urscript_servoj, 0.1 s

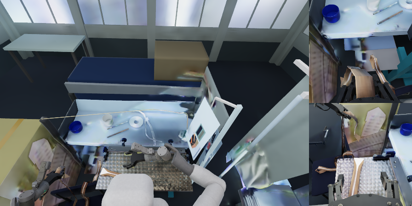R joints 49 38 -57 -115 50 38 30, 329 108 222, 3 91 -41, 100 -3 0, 72. L joints 54 35 -64 -114 -40 41 -37, 293 548 114, 78 -1 -62, -2 -100 0, 30. Camera -57 -58 1140, 69 -1 -72, 1 -100 2
servoj([0.8620, 0.6599, -1.0036, -2.0133, 0.8698, 0.6687, 0.5227]) # right
rq_move(3) # right
servoj([0.9481, 0.6094, -1.1107, -1.9855, -0.7034, 0.7214, -0.6401]) # left
rq_move(149) # left

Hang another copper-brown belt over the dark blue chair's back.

servoj([0.8324, 0.5470, -1.0775, -1.9663, 0.8119, 0.6852, 0.4182]) # right
rq_move(2) # right
servoj([0.7932, 0.6407, -0.9428, -1.9543, -0.7196, 0.8036, -0.4357]) # left
rq_move(255) # left
